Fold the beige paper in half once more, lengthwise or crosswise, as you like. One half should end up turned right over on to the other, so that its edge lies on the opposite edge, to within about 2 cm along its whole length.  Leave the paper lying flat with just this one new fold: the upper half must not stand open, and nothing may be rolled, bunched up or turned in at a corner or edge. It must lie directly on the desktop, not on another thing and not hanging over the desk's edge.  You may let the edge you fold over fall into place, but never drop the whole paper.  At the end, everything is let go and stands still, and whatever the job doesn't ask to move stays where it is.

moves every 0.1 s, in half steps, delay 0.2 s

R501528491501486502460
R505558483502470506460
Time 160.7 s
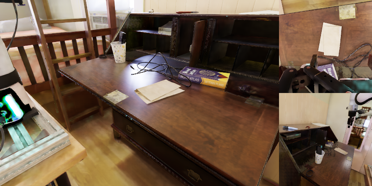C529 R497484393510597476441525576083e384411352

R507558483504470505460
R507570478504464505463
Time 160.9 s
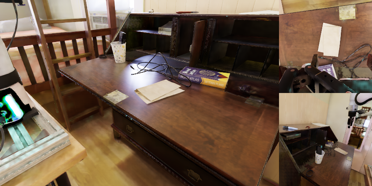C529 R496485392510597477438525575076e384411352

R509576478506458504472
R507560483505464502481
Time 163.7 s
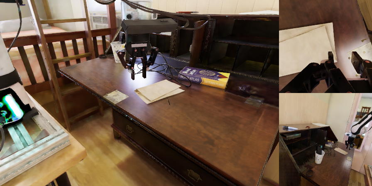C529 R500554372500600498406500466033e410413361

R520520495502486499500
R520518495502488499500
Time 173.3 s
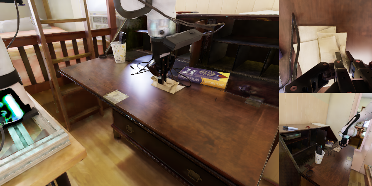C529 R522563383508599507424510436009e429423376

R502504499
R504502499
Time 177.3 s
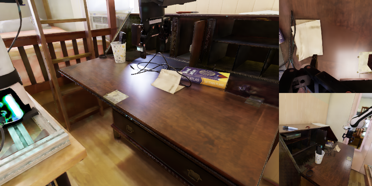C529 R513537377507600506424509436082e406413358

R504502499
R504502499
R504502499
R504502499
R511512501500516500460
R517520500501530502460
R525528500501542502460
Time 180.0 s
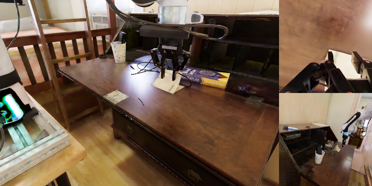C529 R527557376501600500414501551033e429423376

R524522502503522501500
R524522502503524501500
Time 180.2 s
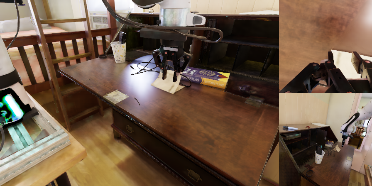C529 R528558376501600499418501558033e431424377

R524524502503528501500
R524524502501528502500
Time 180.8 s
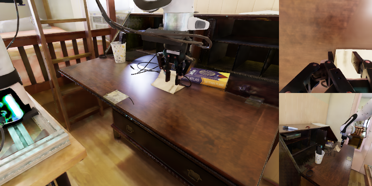C529 R531561376501600499429501570033e433427380

R510508503
R510508503
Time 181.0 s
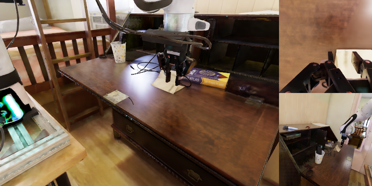C529 R531561376500600499429501571033e434427380

R509510501
R506508500
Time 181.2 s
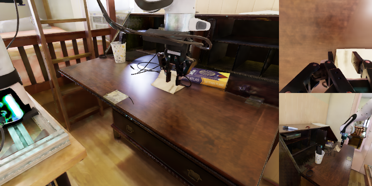C529 R531561376500600499430500571033e434428380

R504506499
hold
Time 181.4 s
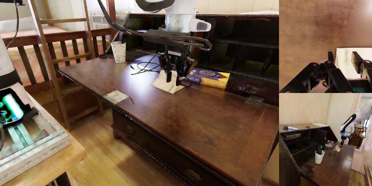C529 R532562377500600499431500572033e435428381

hold
hold
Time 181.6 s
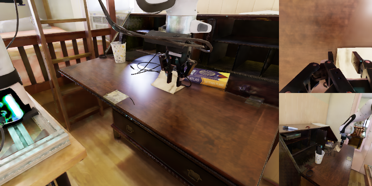C529 R532562377499600499431500572033e436429381

hold
hold
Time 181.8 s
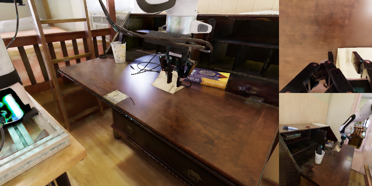C529 R532562376499600499431500572033e436429381

hold
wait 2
R497498503
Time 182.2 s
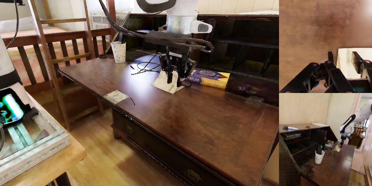C529 R532562376499600499431500572033e436429381

R497498503
R497498503
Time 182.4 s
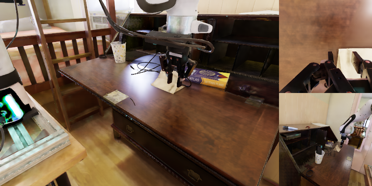C529 R532562376499600499430500572033e436429381

R497512503
R495522504
R495530504
R496536499
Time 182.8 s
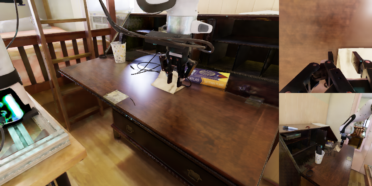C529 R532563376499600500430500572033e436429381

R497538497
R501538496
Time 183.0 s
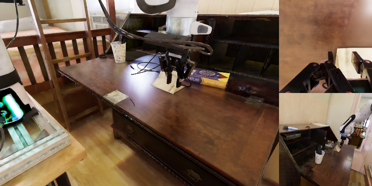C529 R532564377498600501430499572033e436429381

R505532496
R509532495498500494500
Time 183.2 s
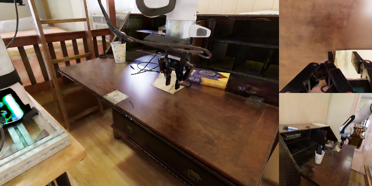C529 R531565377497600501430497572033e437430381

R511530494497500492500
R511528494497500492500
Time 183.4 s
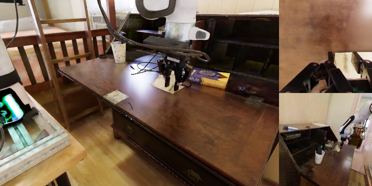C529 R530567377497600501430497572033e438431382

R511524494497500492466
R509520495496500495466
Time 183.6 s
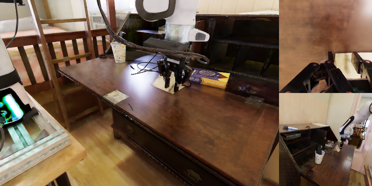C529 R531568377497600501430497572033e438431382

R509516495496500495469
R509514495496500495478
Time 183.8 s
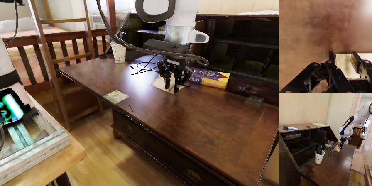C529 R531569377497600501430497572026e439432382

R509512495498500494488
R509512495498500494491
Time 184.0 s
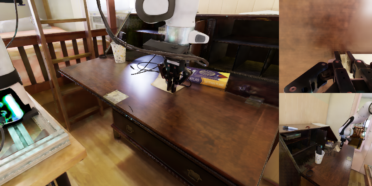C529 R531569377497600501430497572010e439432382

R507512495496500495491
R503510497497500497491
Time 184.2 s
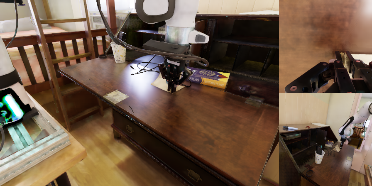C529 R531569377498600501430498572009e439432382

R502508495
R501508496
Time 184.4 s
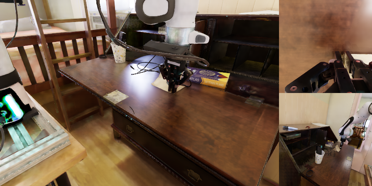C529 R532570377499600501430498572009e439432382

R501508496
R501508496
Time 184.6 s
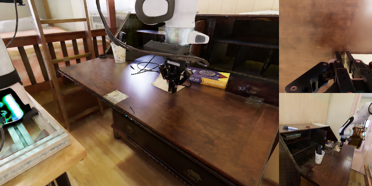C529 R532570377499600501430499572009e439432382

R501508496
R501508496
R501508496
R501508496
R501508496
R501508496
R501508496
R501508496
R501508496
R501508496
R501508496
R501508496
R501508496
R495502491
R490496489
R477496476
R465496466
R455496456
R448498453
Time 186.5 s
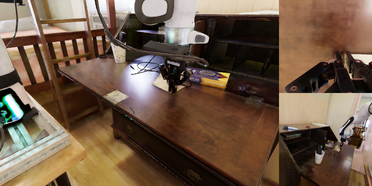C529 R532570377500600501430500572009e439432382

R446498453
R449498463
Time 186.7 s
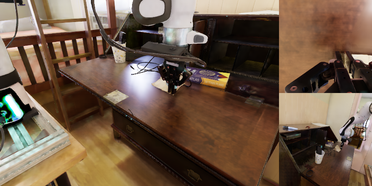C529 R531570375501600500431501572009e438431381

R451498468
R454498471
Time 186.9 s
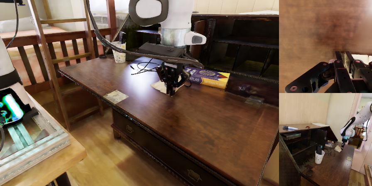C529 R529570372502600500431501572009e437430380

R455498475
R455498475
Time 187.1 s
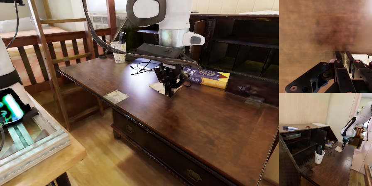C529 R527570371502600500431501572009e437429380

R455498475
R458498476
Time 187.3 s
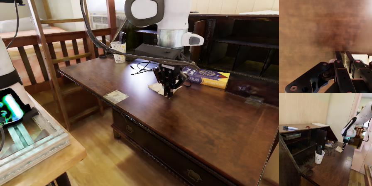C529 R526570370502600500431501572009e436429379

R463498479
R467498484
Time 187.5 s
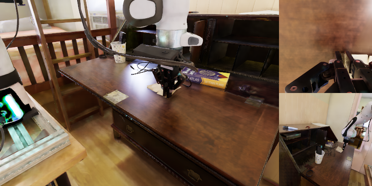C529 R525570369502600500431501572009e436428379

R469498485
R470496487
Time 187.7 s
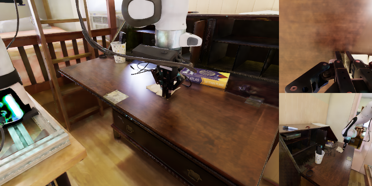C529 R525570368502600500431501572009e436428378

R470496487
R473496490
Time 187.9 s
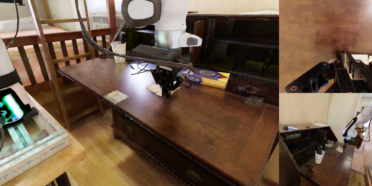C529 R524570368502600500431501572009e436428378

R481498494
R489496499
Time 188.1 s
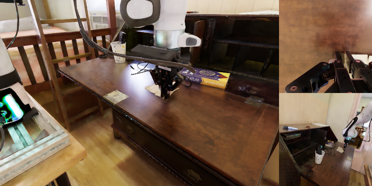C529 R523570367501600500430501572009e435427378

R497496503
R500496506
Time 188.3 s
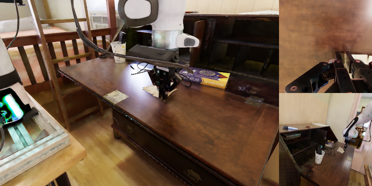C529 R521570366500600499430501572008e434427377

R503496508
R505496507
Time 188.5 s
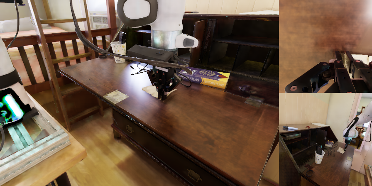C529 R520571366500600499430500572008e434427377

R505496507
R505496507
R506496506
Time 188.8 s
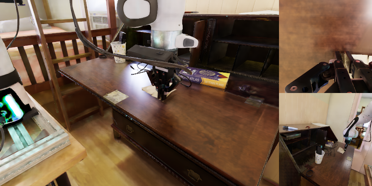C529 R520571366500600499430500572008e434427377

R506496504
R508496504
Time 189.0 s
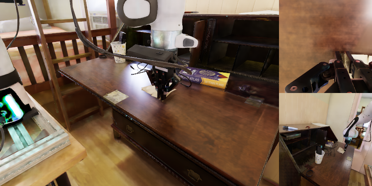C529 R520570366499600499430500571008e434426377

R509496501
R508496499
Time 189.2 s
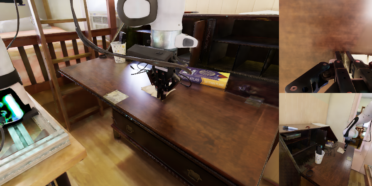C529 R520570366499600500430500571008e434426377

R506498498
R504500499
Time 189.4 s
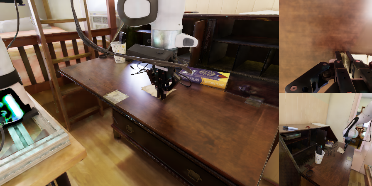C529 R520570367499600500430500571008e434426377

hold
hold
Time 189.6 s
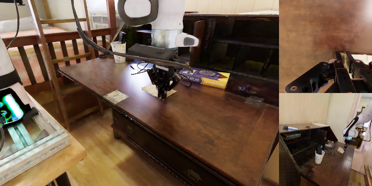C529 R521570366499600500430500571009e434426377

hold
hold
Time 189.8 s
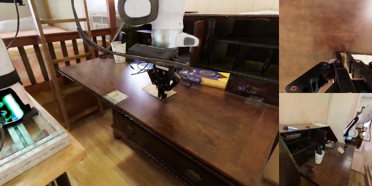C529 R521570366499600500430500571009e434426377

hold
hold
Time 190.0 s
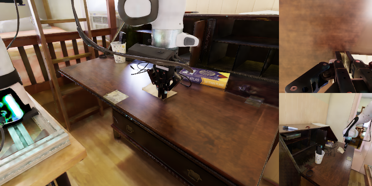C529 R521570366499600500430500571009e434426377

hold
hold
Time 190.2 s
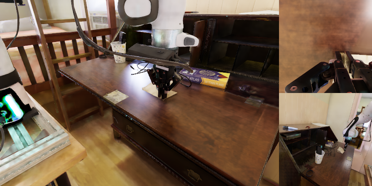C529 R521570366499600500430500572009e434426377

hold
hold
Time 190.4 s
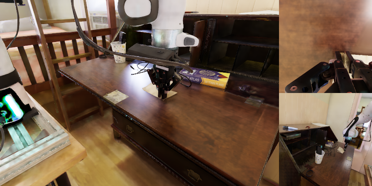C529 R521570366499600500430500572008e434426377

hold
hold
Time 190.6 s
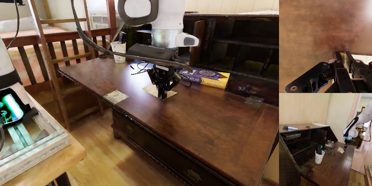C529 R521570366499600500430500572008e434426377

hold
hold
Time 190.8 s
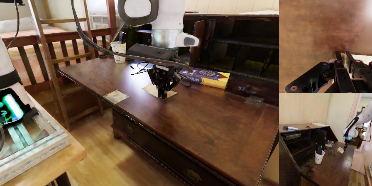C529 R521570366499600500430500572008e434426377

hold
hold
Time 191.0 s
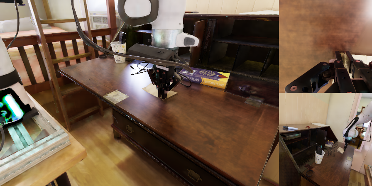C529 R521570366499600500430500572008e434426377

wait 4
R502502499500502500515
R502500499500502500515
R502500499502500499515
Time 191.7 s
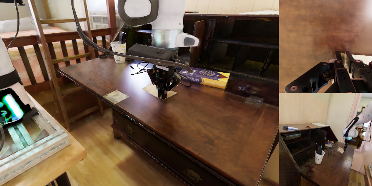C529 R521570366499600500430500572009e434426377

R502500499502500499507
hold
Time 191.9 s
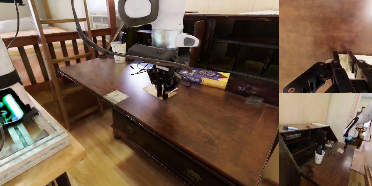C529 R521570366499600500431500572020e434427377

hold
hold
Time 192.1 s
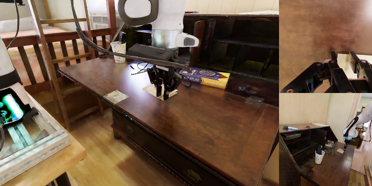C529 R521570366499600500431500572024e434427377

hold
hold
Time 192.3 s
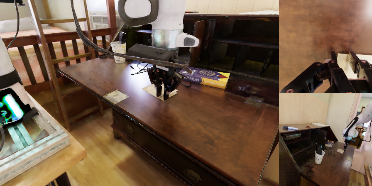C529 R521570366499600500431500573024e434427377

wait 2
R500474500500498500506
R501450502500500500506
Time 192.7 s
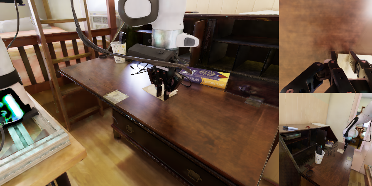C529 R521570366500600500431500572024e434427377

R492406507500500500540
R481368513498500501540
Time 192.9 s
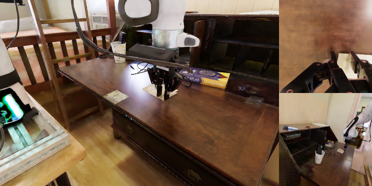C529 R521569366500600500431500572027e434426377

R466338524500502500540
R453326535503504501540
